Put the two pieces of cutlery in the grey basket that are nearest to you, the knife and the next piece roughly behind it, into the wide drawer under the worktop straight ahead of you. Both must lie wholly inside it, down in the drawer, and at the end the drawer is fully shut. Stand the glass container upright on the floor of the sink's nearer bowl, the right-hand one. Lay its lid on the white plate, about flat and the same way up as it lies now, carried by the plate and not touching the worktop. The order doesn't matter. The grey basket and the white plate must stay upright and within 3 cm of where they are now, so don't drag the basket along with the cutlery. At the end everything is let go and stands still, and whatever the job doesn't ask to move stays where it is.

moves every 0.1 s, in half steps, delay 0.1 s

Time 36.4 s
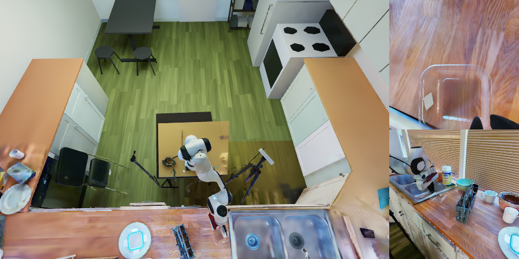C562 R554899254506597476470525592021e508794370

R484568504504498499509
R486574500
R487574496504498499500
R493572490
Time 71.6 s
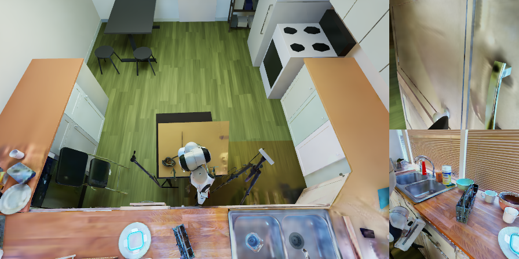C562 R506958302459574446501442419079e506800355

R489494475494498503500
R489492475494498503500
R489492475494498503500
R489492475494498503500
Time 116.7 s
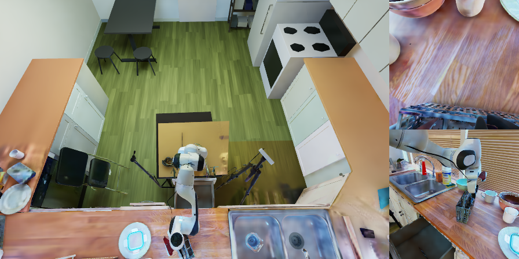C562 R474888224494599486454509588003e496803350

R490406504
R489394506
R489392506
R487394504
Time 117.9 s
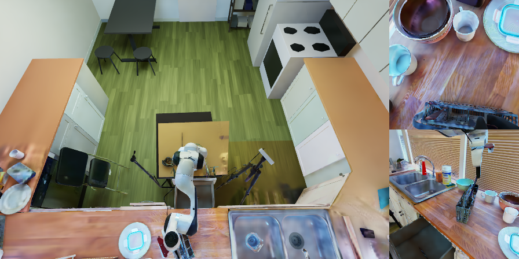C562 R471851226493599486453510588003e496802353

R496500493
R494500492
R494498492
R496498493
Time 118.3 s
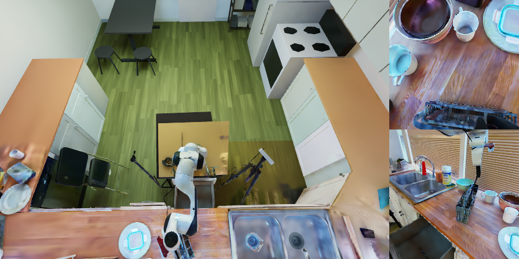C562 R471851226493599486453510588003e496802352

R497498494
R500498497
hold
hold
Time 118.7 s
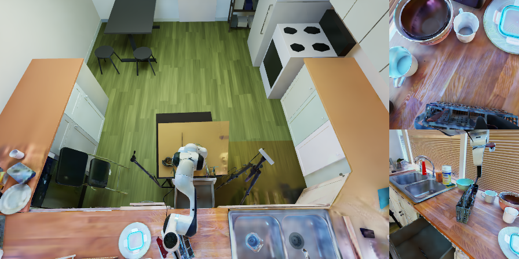C562 R470851225494599486454510588003e495803351

hold
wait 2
R486496509501492501498
R473490516503484503498
R452480531507472504498
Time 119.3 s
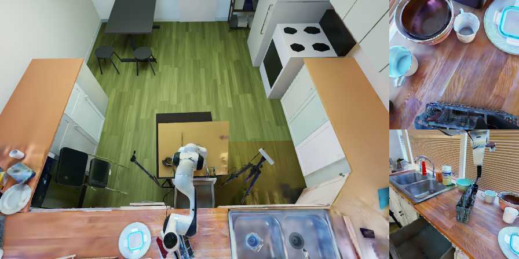C562 R470851225493599486452509587003e495803351

R438472546510464504498
R441470565511456506498
R450470580511452506498
R462472592511450506498
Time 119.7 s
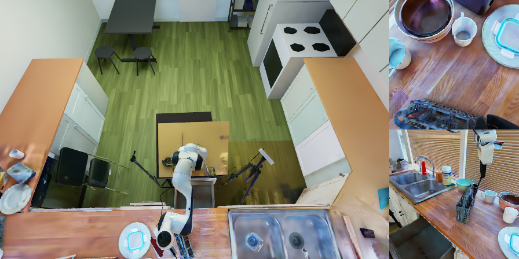C562 R461848231493599490436503577003e494802352

R472476602513448507498
R479484609514446508498
R484492613513446510497
R494504612514446511498
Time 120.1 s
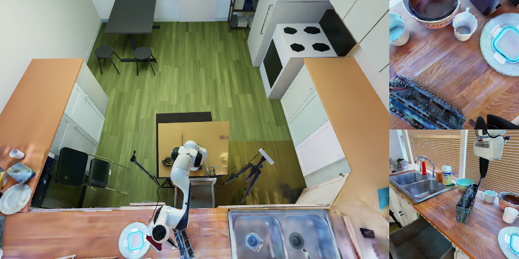C562 R456844241493600494418498558003e493799359

R501512610514446511498
R512522607514446511498
R523530605513446513498
R539540600513446513498
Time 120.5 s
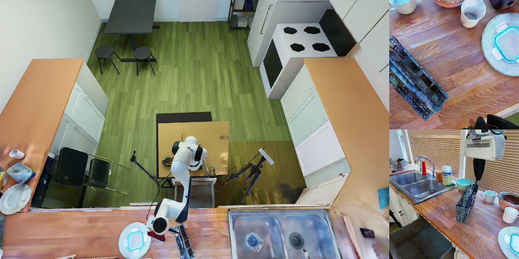C562 R456844254492600500406492534003e494795368

R549546593510444513498
R554552587509444514498
R554554585507444516498
R554556585506444514498
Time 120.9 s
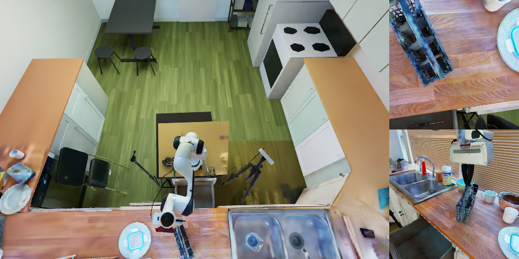C562 R462850265489599506401488507003e496793378

R554556582506444514498
R553556583506442514498
R551554582506442514498
R551554582506442514498
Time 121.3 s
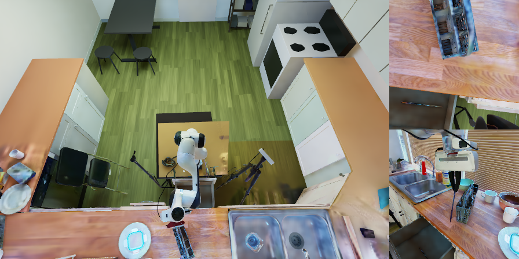C562 R471857275484598509403486479003e498791388

R550554580503442514498
R549554579503442514498
R549554579503442514498
R549552579503442514498
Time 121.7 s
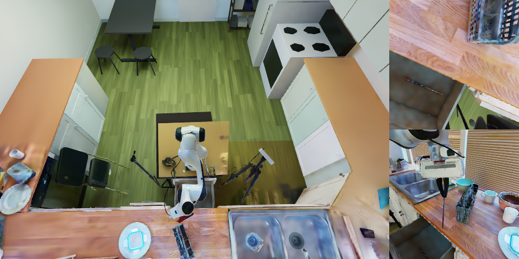C562 R478864283479597510412486456003e499791396

R549552576501442513498
R547552575501442513498
R547552575501442513498
R544554572501442513498
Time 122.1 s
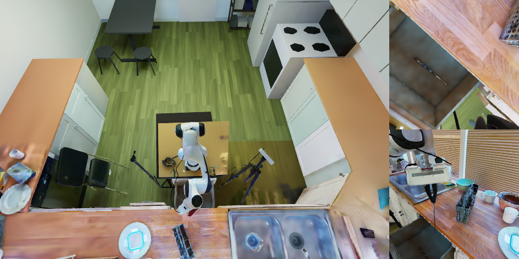C562 R488872295473596510430488430003e498792407

R543556570503442511498
R541560566503442511498
R537562562503442511498
R534570556500442511498
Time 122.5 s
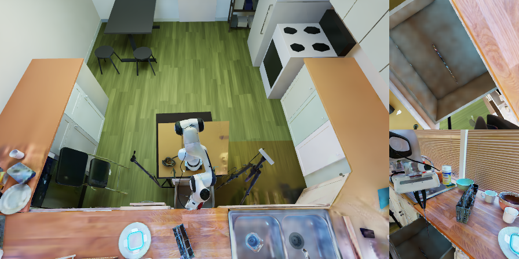C562 R495879303469594509449491415003e496794414

R530576552500442511498
R523586542501442510497
R516592532501444510498
R507574521499456507498
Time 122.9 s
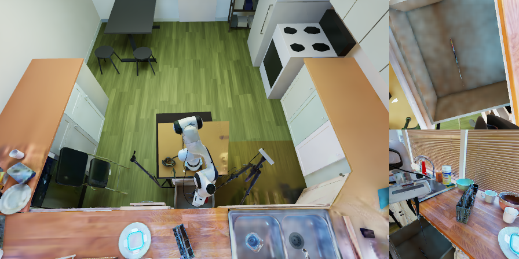C562 R502891311463593505477496403003e493796418

R500578511497460506498
R497582503497460506498
R496582499497462506498
R497592500500466506498
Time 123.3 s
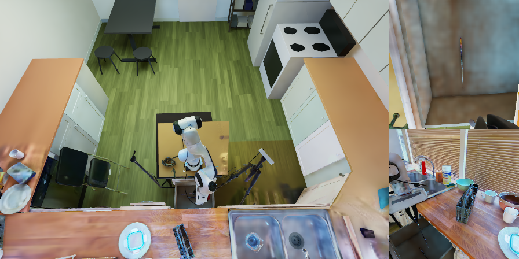C562 R503902313460592501496499400003e493795418

R499600499501470504497
R500588497500476503498
R501592496499482501498
R501596496497488500498
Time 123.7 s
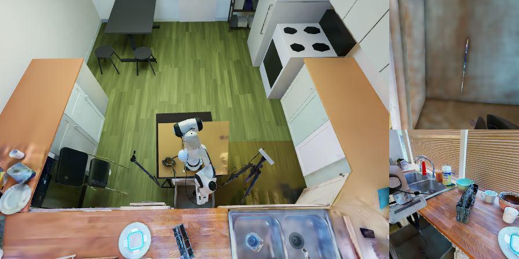C562 R503913314459591498507501400003e494794413

R499580496494494500498
R499586499494498500497
R500592497494500500497
R501578499493500499498
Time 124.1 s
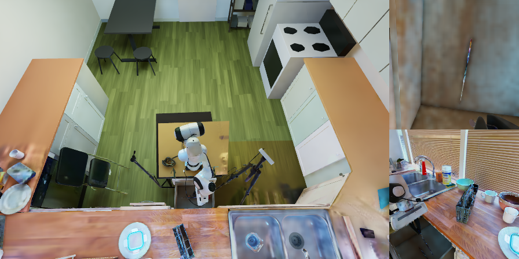C562 R502925313458591497512502401003e497792401

R504588501493500499497
R507594501493500499497
R509578503
R521578504
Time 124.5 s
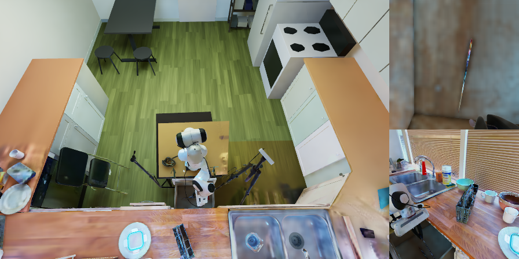C562 R501936313457590496512501401003e501791389

R533572501
R544568498
R551568497
R552568498
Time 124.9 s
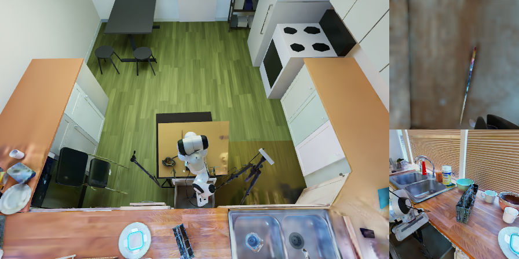C562 R504946314456590496512501401003e503793377

R551568500497500494497
R544574501497500494497
R537580505499500493497
R530572510500500492497
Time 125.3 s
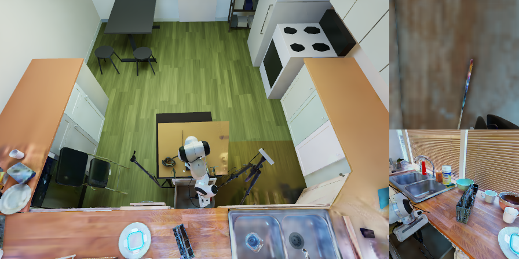C562 R507952312455589495512500401003e505795367

R527568513501500490497
R524562515501500490497
R521558515500502489497
R521552515500502489497
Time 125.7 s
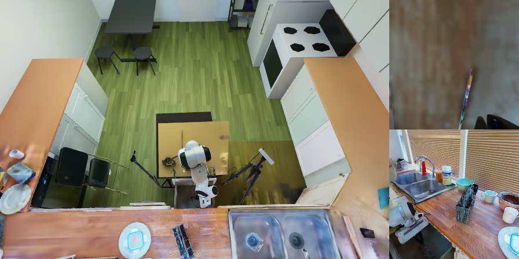C562 R508959312454589494513500401003e507799358

R521546515500502489497
R520542517500500489497
R521540518499500490497
R521538518499500490497
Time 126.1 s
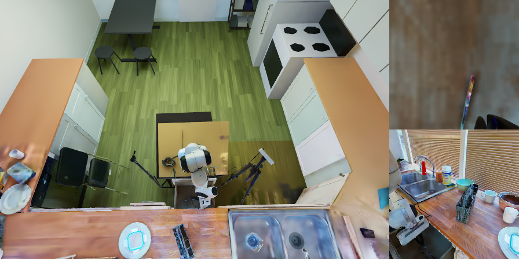C562 R508964311455589495512500401003e508802352

R524534518500502489497
R524528518500502489497
R524522518500502489497
R523518520500500489497
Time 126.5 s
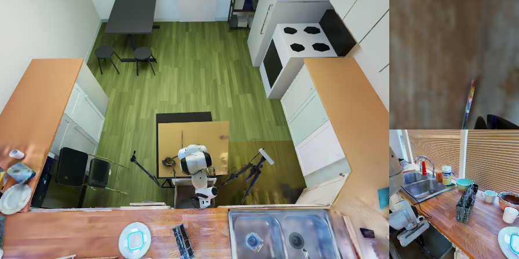C562 R508966311454589495512500401003e508804349

R521516518499500490497
R521514518499500490497
R521512518500500492497
R520508517501500493497
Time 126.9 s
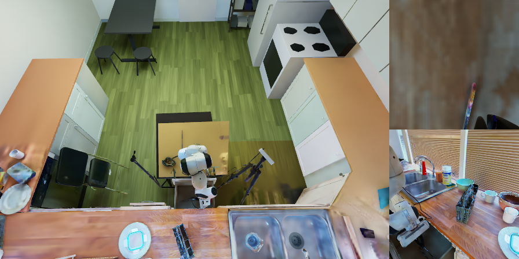C562 R509968312456590494512499401003e509805348

R514504514
R507500510
R501496504
R497496500
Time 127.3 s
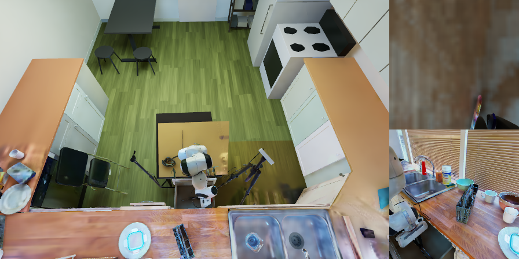C562 R511969314459591495512500401003e509805347

R494494497
R494494497
R494494497
R494494497
R494494497
R494494497
R494494497
R494494497
R494494497
R494494497
R494494497
R497496497
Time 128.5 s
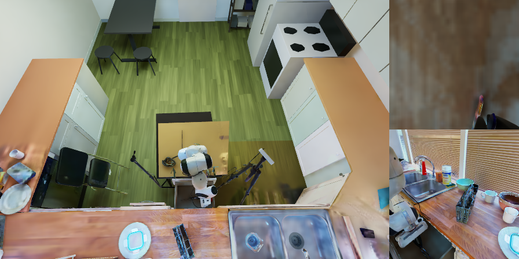C562 R511969314459591495512500401003e509805347

R499496499
hold
hold
R501500501500500500529
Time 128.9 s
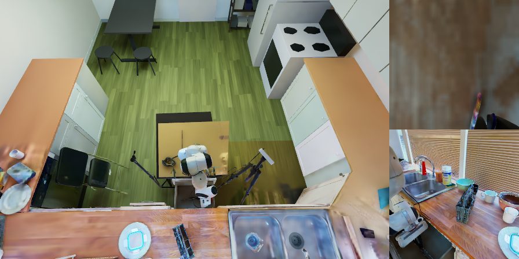C562 R511969313458591495512499401003e509805348

R501500501501500499529
R501500501501500499521
hold
hold
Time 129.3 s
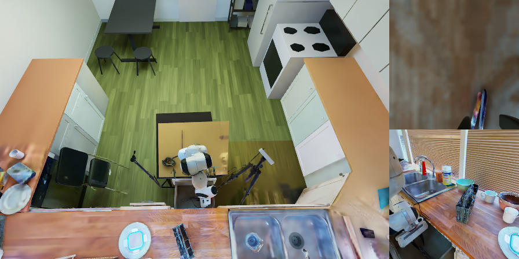C562 R511968313458591495512499401032e509805348

hold
hold
hold
hold
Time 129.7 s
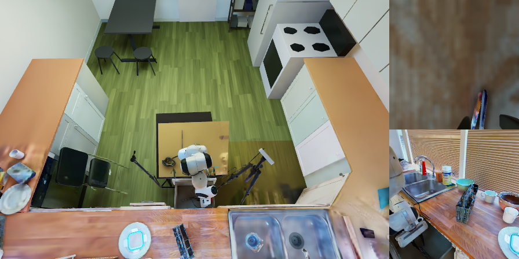C562 R511968314458591495511500401032e509805348

hold
hold
R500454500
R501406499
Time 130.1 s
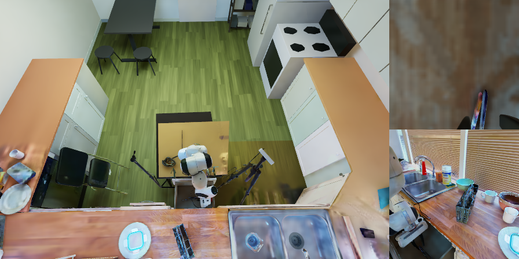C562 R511968314458591495512500401032e508804350

R500362497
R493330499494498503500
R492328511493496504476
R492336523493496504476
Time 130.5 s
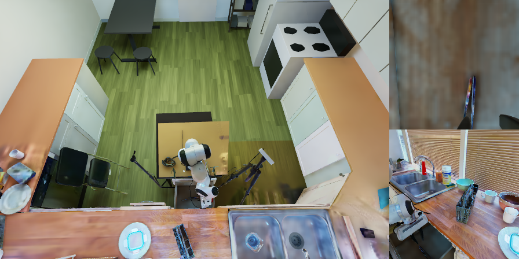C562 R512953312460592498510502401026e506796365

R497360540494496503480
R506380551496496501493
R516404564500498503500
R524420572504500501500
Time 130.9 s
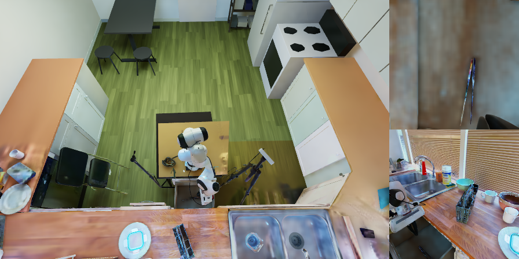C562 R512933316459591497511501401000e502791393

R533444580509502503500
R540460585513502501500
R543478587517502503500
R544488589520504503500
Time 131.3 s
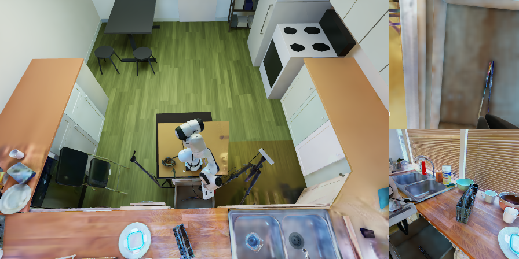C562 R515926327458591501509506401000e497793408

R544494589521504501500
R546496587521506501500
R546496587523506503500
R546496587521506504500
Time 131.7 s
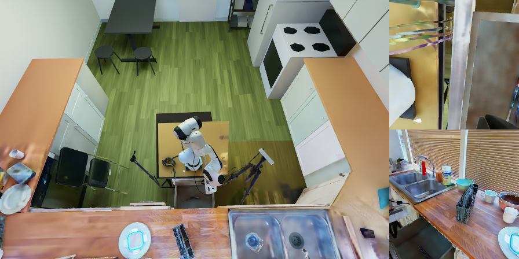C562 R521925340459590512507517402000e494793411

R547496586521506504500
R549498585520506506500
R539516569517506506500
R530536555513506507500
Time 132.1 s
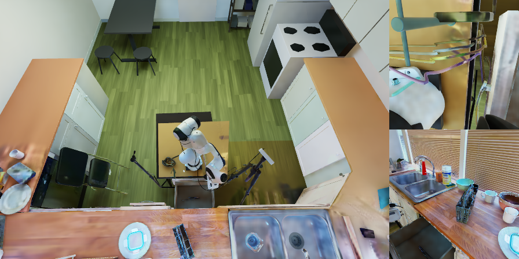C562 R528926355460588525505529404000e492793410

R516556532509506508500
R511570517504506507500
R510566496500506506500
R510558482499504507500
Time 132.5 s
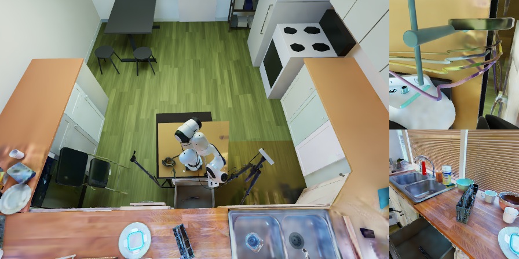C562 R529932361459587529504534406000e495792405

R510538465496504507500
R507524450494504506500
R511514426489504506500
R512508408486504506500
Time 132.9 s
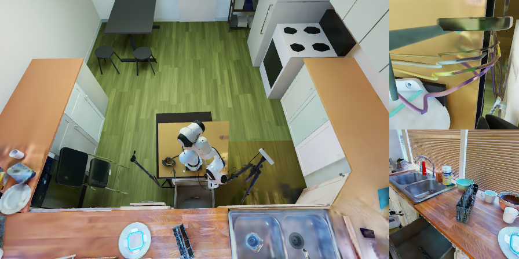C562 R529937359459586530504534406000e500791399

R513508390482504504500
R513508373479504504500
R515508366477504503500
R515508363477504503500
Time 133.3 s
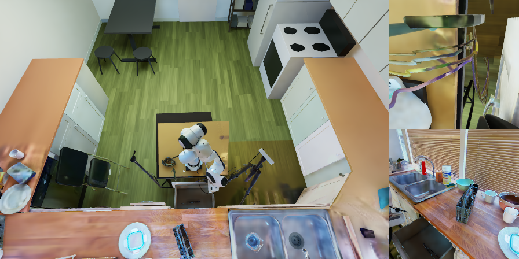C562 R529937350459588525503529404000e503791394

R515510366477504503500
R515512366477504503500
R516512367477502503500
R515512366477502503500
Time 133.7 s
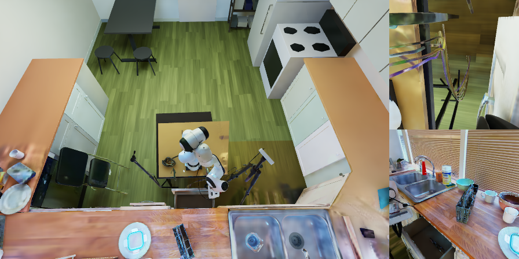C562 R529937335459590517503520402000e505791388

R516512364477504503500
R516512364477504503500
R516514364479504502500
R516514370479504502500
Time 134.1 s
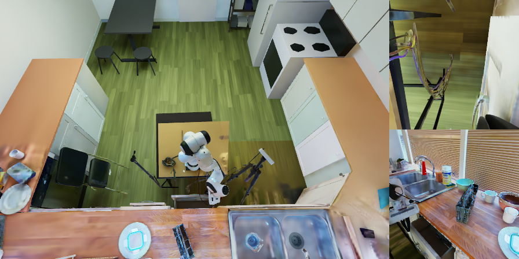C562 R529936319458591509503511401000e508792381

R516514390482502502500
R515514402484502502500
R515514414486502500500
R514514426487502501500
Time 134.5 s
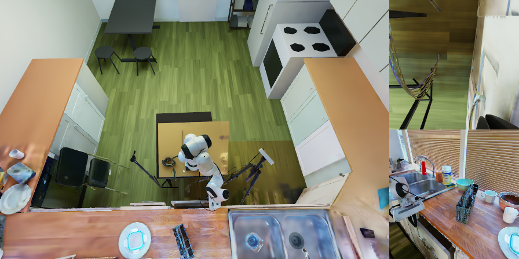C562 R529936307459591503503505400000e509793375

R514514432489502500500
R515514436490502501500
R514514443490504501500
R514514443490502501500
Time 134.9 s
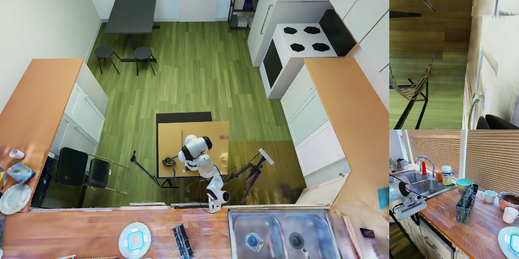C562 R529936303459591502503503400000e510794372

R512514445493502501500
R514514449493502501500
R514514449493502501500
R512514448493502501500
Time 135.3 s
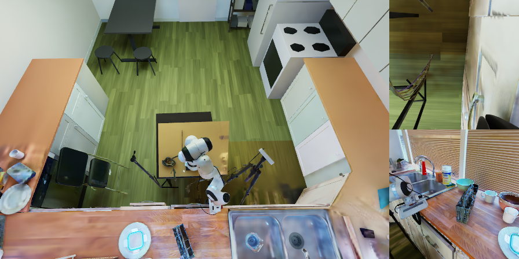C562 R530937300459591501502503400000e510795370

R511514452493502501500
R511514455493500501500
R510514459494500503500
R510514462494500503500
